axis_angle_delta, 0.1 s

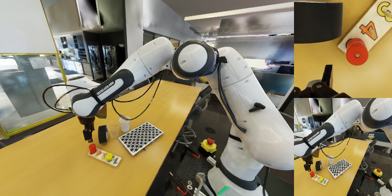R 628 339 149, 2 -1 -100, -88 47 -2, 84. Camera 108 450 609, 60 -67 -43, -74 -68 3

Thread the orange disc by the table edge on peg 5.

position: -1.1 -0.4 0.5; rotation: 0.19 0.97 -0.13 1.3; gripper: 8.3
